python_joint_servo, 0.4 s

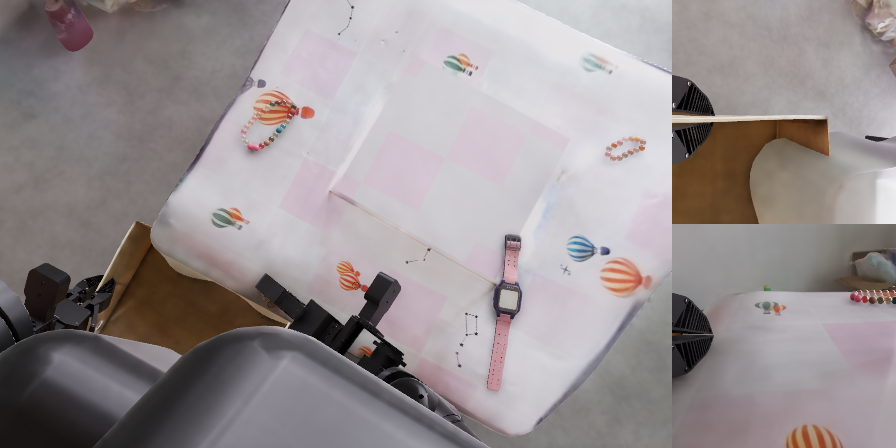R joints -9 -17 76 -67 -93 7 16, 158 155 16, 17 90 -40, -6 -39 -92, 0. L joints 49 22 1 -69 23 -17 -8, 29 407 -61, 57 0 -82, 0 -100 0, 3. Camera 150 25 981, 15 8 -99, 46 -89 0
right.servo_j([-0.161, -0.296, 1.333, -1.177, -1.627, 0.127, 0.287])
right.gripper.move(0.000)
left.servo_j([0.848, 0.391, 0.021, -1.204, 0.399, -0.295, -0.142])
left.gripper.move(0.003)

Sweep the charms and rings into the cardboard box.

right.servo_j([-0.222, -0.389, 1.363, -1.339, -1.625, 0.239, 0.162])
left.gripper.move(0.000)
